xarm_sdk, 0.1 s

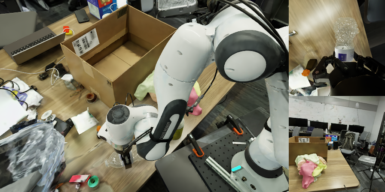R 273 423 46, 0 1 -100, -99 14 0, 68. Camera -71 504 952, 53 -27 -81, -44 -90 0
arm.set_servo_cartesian([272.6, 423.4, 45.9, 179.8, 0.5, -98.0])
arm.set_gripper_position(686)

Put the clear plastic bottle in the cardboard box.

arm.set_servo_cartesian([293.1, 403.0, 120.3, 179.6, -0.1, -96.1])
arm.set_gripper_position(277)
